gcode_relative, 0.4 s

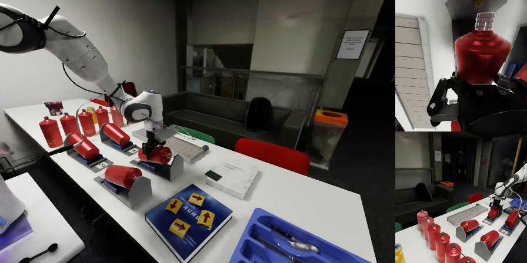R 559 -155 84, -1 5 -100, -99 -12 1, 83. Camera 107 -782 570, 72 56 -41, 62 -79 2

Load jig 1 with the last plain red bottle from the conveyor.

G91 G1 X0.4 Y-0.1 Z-0.1 A0.0 B0.0 C0.0 S43.2
